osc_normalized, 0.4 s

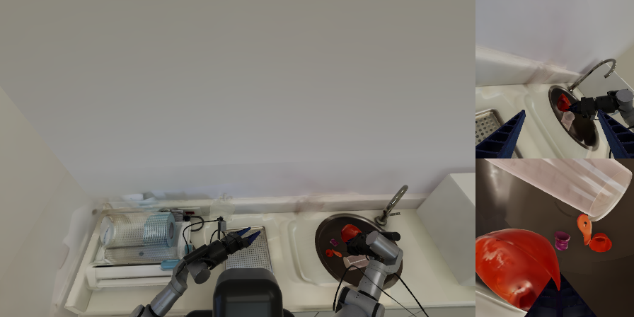R 462 -539 -15, 45 6 -89, -62 74 -26, 2. L 437 -66 196, 57 -82 -2, -58 -42 70, 89. Camera -86 -21 1191, 69 1 -72, -2 -100 -3

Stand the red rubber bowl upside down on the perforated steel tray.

[-0.010, 0.402, 0.302, 0.267, -0.270, 0.240, 1.00, 0.000, 0.000, 0.000, 0.000, 0.000, 0.000, -0.71]
